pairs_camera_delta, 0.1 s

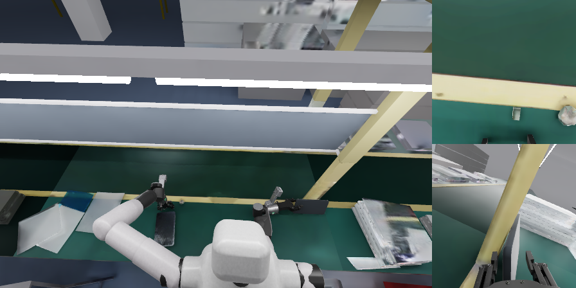R 502 362 1205, 99 -12 11, 15 46 -87, 42. L -312 405 1248, -1 60 80, 100 -7 6, 60. Camera 1245, 0 -63 -78

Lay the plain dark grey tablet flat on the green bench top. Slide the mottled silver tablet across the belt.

R: position x=+5 y=-1 z=+1 rotation rx=+0.4 ry=+0.3 rz=+0.4 | L: position x=-1 y=+2 z=+2 rotation rx=+0.0 ry=-0.1 rz=+0.1 grip=-1
